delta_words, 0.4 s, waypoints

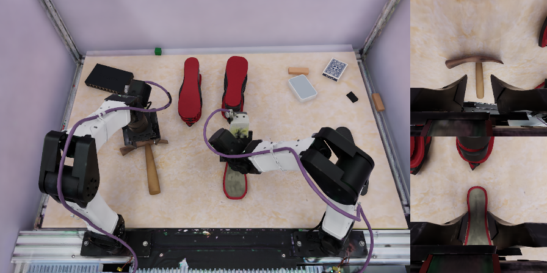R 65 934 464, 1 69 72, 100 1 -2, 50. L -227 891 477, -6 97 25, 98 1 20, 62. Camera 956, -3 87 49, 100 3 0

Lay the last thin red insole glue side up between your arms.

R right 1 down 1 near 2 tipright 1 close 20 L right 0 tipaway 0 close 1
